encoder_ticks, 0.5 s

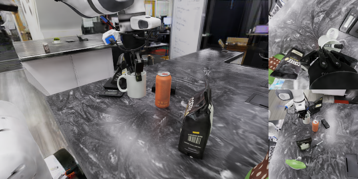R joints -8 -29 5 -137 0 113 34, 416 -26 168, 7 -5 -100, 63 78 0, 7. Camera 21 -360 377, 66 60 -45, 66 -75 -3
1961,1719,2100,487,2045,3329,2440,7

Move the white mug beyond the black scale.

2021,1878,2108,629,2043,3357,2254,0
